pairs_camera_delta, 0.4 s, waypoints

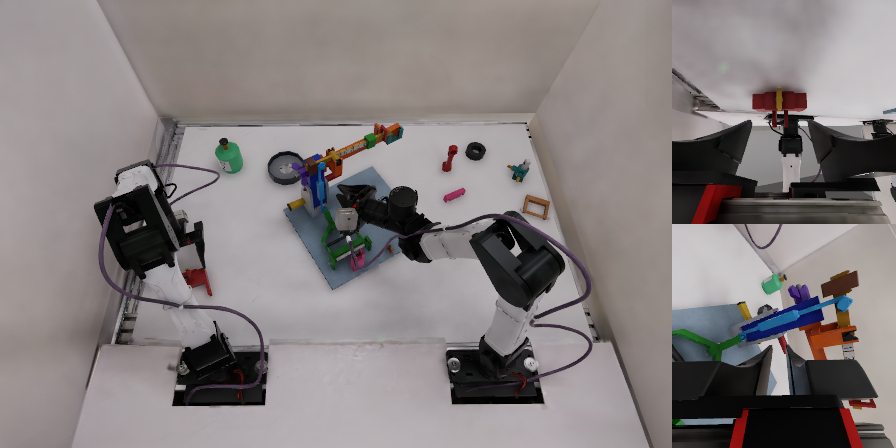R 10 -76 963, -89 -33 33, 12 -85 -51, 20. L -377 110 977, 18 81 55, 93 -32 17, 93. Camera 950, -1 -50 -87

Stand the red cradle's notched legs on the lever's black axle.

R: position x=+0 y=+0 z=+0 grip=-1 | L: position x=+3 y=+20 z=+25 rotation rx=+2.4 ry=-1.1 rz=+0.6 grip=+1
